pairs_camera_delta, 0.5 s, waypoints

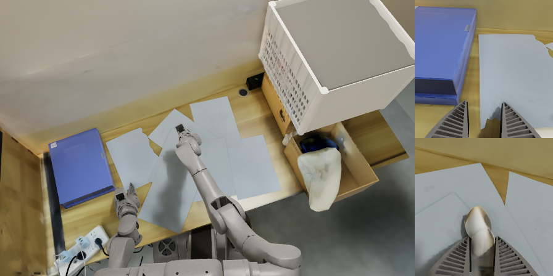R -84 0 1543, -2 -13 99, 87 -49 -4, 38. L -382 234 1458, -28 -35 89, 92 -35 15, 51. Camera 1428, -2 -43 -90

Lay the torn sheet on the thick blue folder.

R: position x=+1 y=+0 z=-1 rotation rx=+0.0 ry=+0.1 rz=-0.1 grip=+82 | L: position x=+1 y=+2 z=+2 rotation rx=-0.2 ry=+0.2 rz=+0.2 grip=-19
